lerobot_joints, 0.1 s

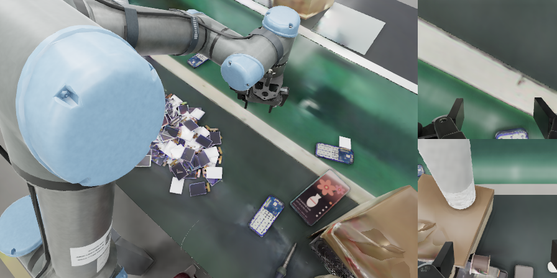R joints -71 -53 -112 -77 81 15, 367 -390 432, 48 -1 -88, 2 -100 2, 88. L joints -90 -115 -99 -56 90 151, 607 199 74, 0 0 -100, -48 88 0, 68. Camera 145 3 749, 36 31 -88, 65 -76 0
{"right_j1.pos": -71.2, "right_j2.pos": -52.8, "right_j3.pos": -112.4, "right_j4.pos": -77.5, "right_j5.pos": 81.0, "right_j6.pos": 14.5, "right_grip.pos": 100, "left_j1.pos": -90.0, "left_j2.pos": -115.5, "left_j3.pos": -99.0, "left_j4.pos": -55.6, "left_j5.pos": 89.7, "left_j6.pos": 150.9, "left_grip.pos": 78}

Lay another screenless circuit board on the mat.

{"right_j1.pos": -71.2, "right_j2.pos": -52.8, "right_j3.pos": -112.4, "right_j4.pos": -77.5, "right_j5.pos": 81.0, "right_j6.pos": 14.5, "right_grip.pos": 100, "left_j1.pos": -85.4, "left_j2.pos": -121.2, "left_j3.pos": -89.9, "left_j4.pos": -59.0, "left_j5.pos": 89.7, "left_j6.pos": 148.4, "left_grip.pos": 77}
